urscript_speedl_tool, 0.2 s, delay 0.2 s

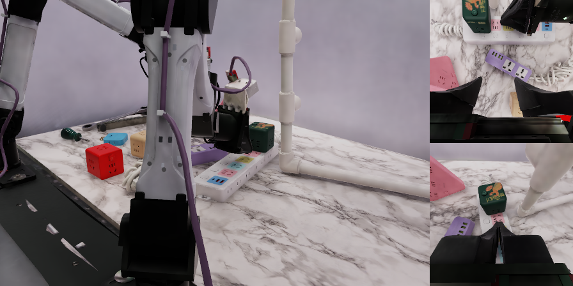R 77 310 828, 67 31 68, 71 -1 -70, 0. L -56 274 923, 62 68 -39, -51 -2 -86, 80. Camera 369, 0 34 94, 100 0 0

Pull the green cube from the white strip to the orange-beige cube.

speedl(in_tool([0.000, 0.000, 0.000, 0.00, 0.00, 0.00]), a=5) # right
rq_move(255) # right
speedl(in_tool([0.030, -0.050, 0.096, 0.01, 0.37, -0.05]), a=5) # left
rq_move(21) # left
